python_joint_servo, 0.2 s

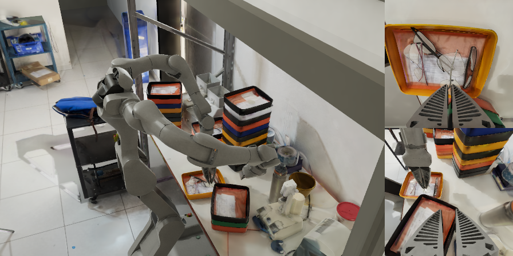R joints 19 -76 -128 -90 42 0 59, 486 -272 231, 6 56 -83, 99 -11 1, 29. L joints -8 15 130 -95 108 -28 15, 388 -82 73, -6 -35 -93, 99 -11 -3, 7. Camera -240 -1385 1410, 31 77 -56, 93 -37 0
right.servo_j([0.332, -1.319, -2.229, -1.575, 0.729, -0.002, 1.028])
right.gripper.move(0.029)
left.servo_j([-0.135, 0.258, 2.269, -1.656, 1.892, -0.491, 0.271])
left.gripper.move(0.007)

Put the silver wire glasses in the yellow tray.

right.gripper.move(0.030)
left.servo_j([-0.114, 0.250, 2.276, -1.629, 1.903, -0.478, 0.281])
left.gripper.move(0.004)
